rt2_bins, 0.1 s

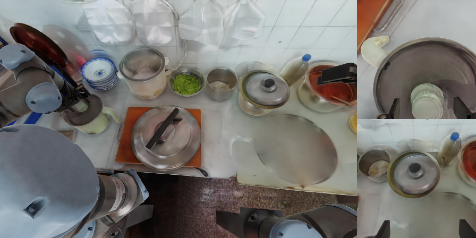R 377 -368 430, 49 0 -87, -2 -100 -1, 88. L 426 483 165, 12 4 -99, -64 77 -5, 70. Camera 75 1 766, 46 6 -89, 8 -100 -3

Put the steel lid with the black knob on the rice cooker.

0 128 128 128 128 128 128 0 127 127 141 128 128 128 0
